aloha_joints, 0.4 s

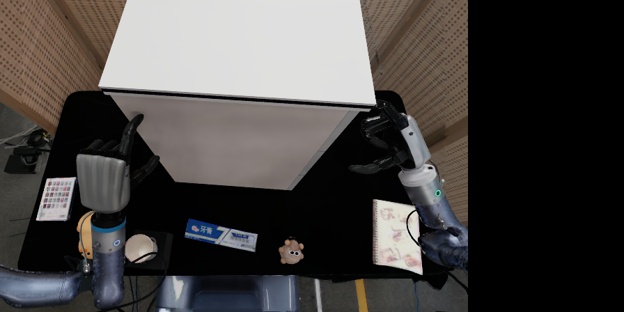R joints 36 -71 10 -60 -95 96 89, 409 -249 485, -26 93 25, 83 9 55, 95, tips -12 80 135, -17 159 142, -21 85 84, -35 80 71, -51 87 61. L joints -40 -92 -15 -107 89 105 51, 424 129 453, 83 -45 -33, 40 5 92, 90, tips -18 83 133, -12 158 137, 6 84 83, 22 84 71, 39 90 64. Camera 218 -34 886, 38 -1 -93, 0 -100 1
[-0.692, -1.607, -0.270, -1.861, 1.558, 1.835, 0.891, 0.95, -0.018, 0.083, 0.133, -0.012, 0.158, 0.137, 0.006, 0.084, 0.083, 0.022, 0.084, 0.071, 0.039, 0.090, 0.064, 0.621, -1.233, 0.180, -1.042, -1.659, 1.682, 1.551, 0.99, -0.012, 0.080, 0.135, -0.017, 0.159, 0.142, -0.021, 0.085, 0.084, -0.035, 0.080, 0.071, -0.051, 0.087, 0.061]

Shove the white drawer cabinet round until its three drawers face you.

[-0.688, -1.603, -0.271, -1.860, 1.558, 1.835, 0.891, 1.00, -0.018, 0.084, 0.133, -0.012, 0.158, 0.137, 0.006, 0.084, 0.083, 0.022, 0.084, 0.071, 0.039, 0.090, 0.064, 0.621, -1.229, 0.179, -1.051, -1.658, 1.682, 1.548, 0.99, -0.012, 0.081, 0.134, -0.017, 0.160, 0.142, -0.021, 0.085, 0.084, -0.035, 0.080, 0.071, -0.051, 0.087, 0.061]
